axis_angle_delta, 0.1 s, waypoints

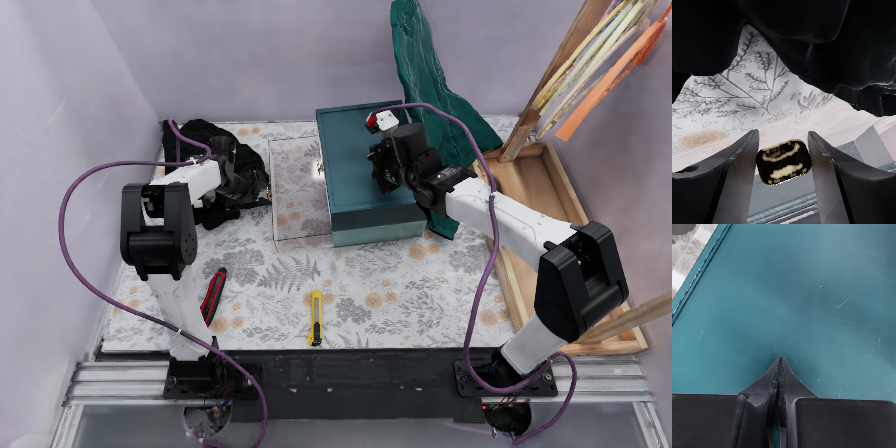R 412 -51 183, 73 44 -52, 53 -85 2, 0. L 463 230 32, 34 -21 -92, 94 12 32, 38. Camera -129 21 853, 52 2 -85, -1 -100 -3

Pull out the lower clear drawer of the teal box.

right position: -1.2 -0.6 -2.6; rotation: -0.51 0.86 0.01 6.4
left position: 0.3 -0.3 0.9; rotation: -0.13 -0.89 -0.44 1.9; gripper: 0.0
